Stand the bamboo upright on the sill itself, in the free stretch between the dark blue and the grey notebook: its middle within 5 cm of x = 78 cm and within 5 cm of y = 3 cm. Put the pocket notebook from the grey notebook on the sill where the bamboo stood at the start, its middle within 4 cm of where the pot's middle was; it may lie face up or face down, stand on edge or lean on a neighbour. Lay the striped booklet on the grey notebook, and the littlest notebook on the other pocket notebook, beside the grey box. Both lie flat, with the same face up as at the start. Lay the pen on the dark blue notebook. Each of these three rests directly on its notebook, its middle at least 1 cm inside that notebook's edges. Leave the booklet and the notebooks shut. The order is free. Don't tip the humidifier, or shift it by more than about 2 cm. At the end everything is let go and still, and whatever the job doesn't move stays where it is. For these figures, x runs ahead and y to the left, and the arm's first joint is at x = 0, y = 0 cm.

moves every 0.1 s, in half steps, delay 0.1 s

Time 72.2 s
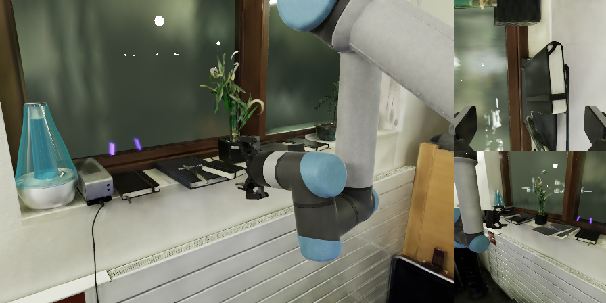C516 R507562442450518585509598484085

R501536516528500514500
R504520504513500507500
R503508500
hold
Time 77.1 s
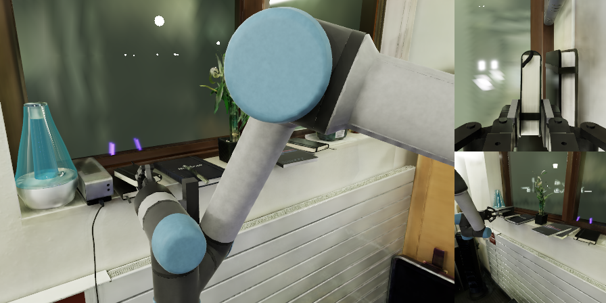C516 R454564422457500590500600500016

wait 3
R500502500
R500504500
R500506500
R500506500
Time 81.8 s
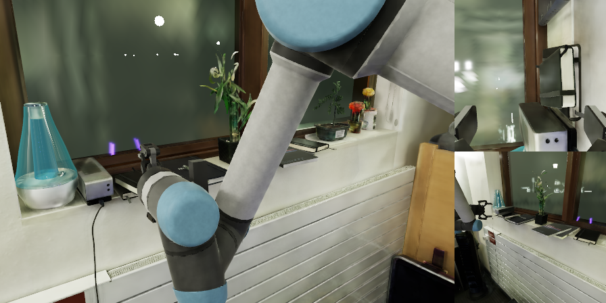C516 R459555410458518589508598484084

R522430452465500485500
R514454469477500492500
R506476486490500496500
R500496497
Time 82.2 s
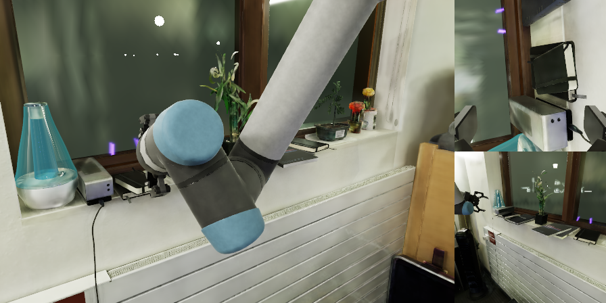C516 R463546403461538584516593466084

R501498499
R501496499
R501496499
R501496499
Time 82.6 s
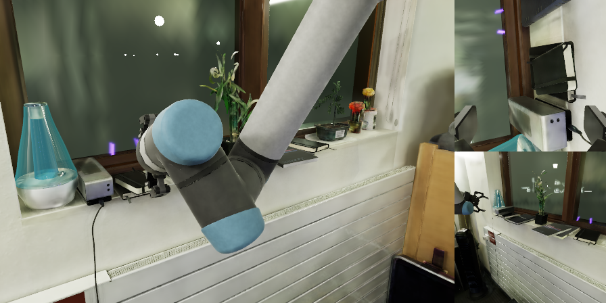C516 R463546403461538584516593466084

hold
hold
hold
hold
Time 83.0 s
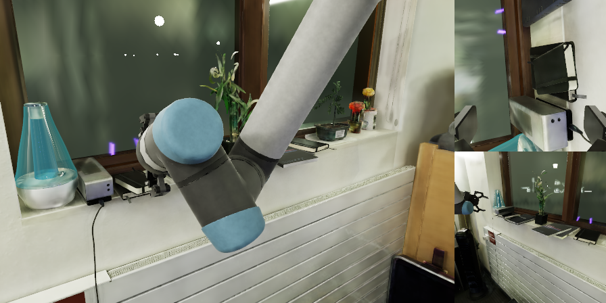C516 R463545403461538584516593466084

hold
hold
hold
hold
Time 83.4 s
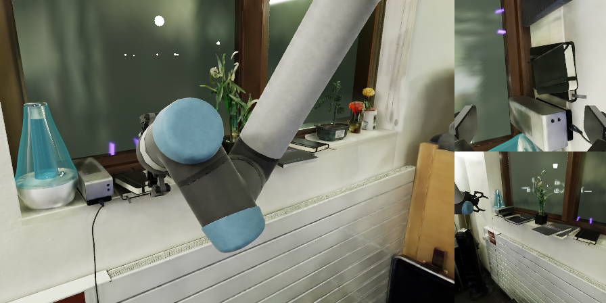C516 R463545403461538584516593466084

hold
hold
hold
hold
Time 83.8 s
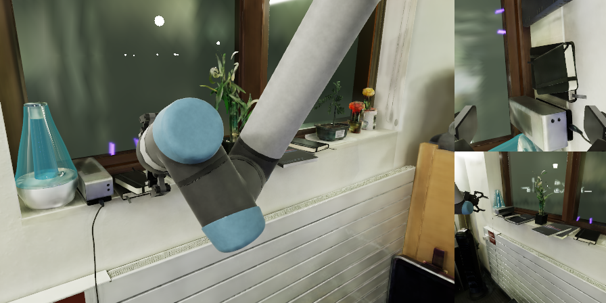C516 R463545403461538584516593466084

done
